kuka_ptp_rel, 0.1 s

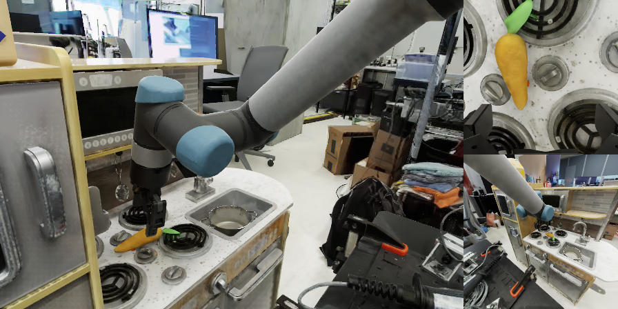R joints -183 -35 79 -148 -90 104, 797 97 181, 26 0 -97, -93 28 -25, 85. Camera 311 402 541, 60 -72 -35, -75 -66 5

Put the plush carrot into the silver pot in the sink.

PTP_REL {A1 -0.09, A2 0.15, A3 -0.23, A4 0.19, A5 0.05, A6 -0.16}
